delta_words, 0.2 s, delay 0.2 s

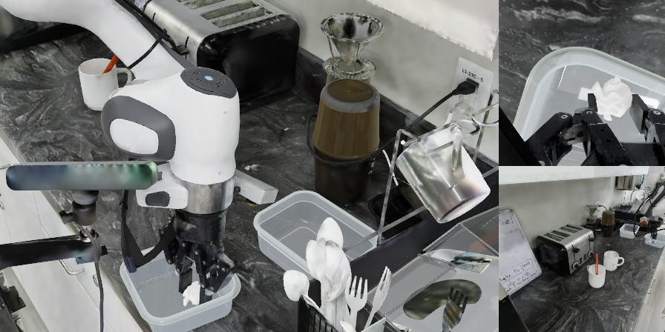R -79 745 694, -8 99 -10, 77 0 -64, 38. Camera 761, 0 59 80, 100 0 0

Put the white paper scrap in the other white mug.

R right 2 up 46 away 11 ccw 1 tipleft 1 close 38
